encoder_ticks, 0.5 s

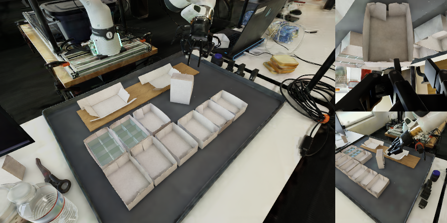R joints 18 18 11 -128 -74 121 141, 545 115 135, 44 -63 -64, 82 57 0, 38. Camera 919 -362 469, -52 47 -72, 66 75 1
2258,2255,2170,590,1204,3430,3652,38

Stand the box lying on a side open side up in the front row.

2293,2332,2160,631,1154,3382,3713,38
